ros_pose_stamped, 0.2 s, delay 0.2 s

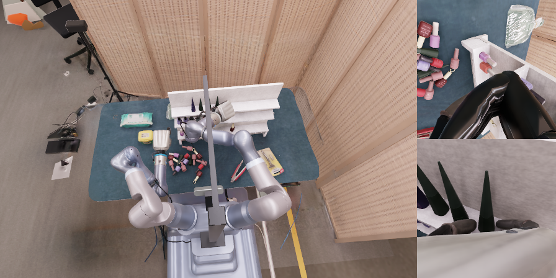R 532 -56 348, 78 41 -47, 46 -89 0, 27, tips -12 93 116, -30 118 141, -36 77 107, -45 70 82, -59 66 70. L 418 204 248, 55 -31 -77, 82 3 57, 18, tips -1 92 112, 17 113 143, 21 79 91, 37 76 80, 50 77 62. Camera -143 14 1289, 46 -1 -89, -4 -100 0
right_pose: {position: {x: 0.5323, y: -0.0559, z: 0.3478}, orientation: {x: -0.833, y: -0.205, z: -0.499, w: 0.123}}
right_gripper: {position: 0.0274}
right_thumb: {thumb_x: -0.0118, thumb_y: 0.0929, thumb_z: 0.1161}
right_index: {index_x: -0.0304, index_y: 0.1183, index_z: 0.1405}
right_middle: {middle_x: -0.0363, middle_y: 0.0767, middle_z: 0.1069}
right_ring: {ring_x: -0.0454, ring_y: 0.0696, ring_z: 0.0815}
right_little: {little_x: -0.0589, little_y: 0.0660, little_z: 0.0695}
left_pose: {position: {x: 0.4175, y: 0.2037, z: 0.2478}, orientation: {x: 0.689, y: 0.642, z: 0.101, w: 0.321}}
left_gripper: {position: 0.0185}
left_thumb: {thumb_x: -0.0009, thumb_y: 0.0924, thumb_z: 0.1120}
left_index: {index_x: 0.0173, index_y: 0.1131, index_z: 0.1430}
left_middle: {middle_x: 0.0213, middle_y: 0.0789, middle_z: 0.0908}
left_ring: {ring_x: 0.0369, ring_y: 0.0761, ring_z: 0.0804}
left_little: {little_x: 0.0496, little_y: 0.0773, little_z: 0.0620}

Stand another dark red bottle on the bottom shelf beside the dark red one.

right_pose: {position: {x: 0.5218, y: -0.0607, z: 0.3479}, orientation: {x: -0.832, y: -0.206, z: -0.500, w: 0.123}}
right_gripper: {position: 0.0354}
left_pose: {position: {x: 0.4174, y: 0.2038, z: 0.2477}, orientation: {x: 0.689, y: 0.642, z: 0.101, w: 0.321}}
left_gripper: {position: 0.0244}
left_thumb: {thumb_x: -0.0010, thumb_y: 0.0925, thumb_z: 0.1118}
left_index: {index_x: 0.0173, index_y: 0.1129, index_z: 0.1429}
